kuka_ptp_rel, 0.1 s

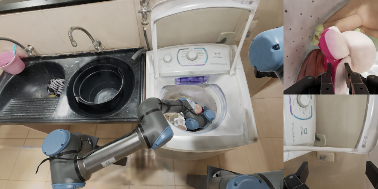R joints -69 -73 -105 -210 -82 94, 484 -374 378, 86 18 -47, 46 9 88, 88. L joints -141 -182 -45 -64 92 185, 335 -234 -419, -21 31 -93, 84 55 -1, 22. Camera -3 -102 821, 43 23 -87, 25 -96 -14

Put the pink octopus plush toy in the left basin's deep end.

R: GRIP(87.2)
L: PTP_REL {A1 -0.07, A2 0.90, A3 -0.16, A4 0.18, A5 0.47, A6 1.80}
L: GRIP(0.0)
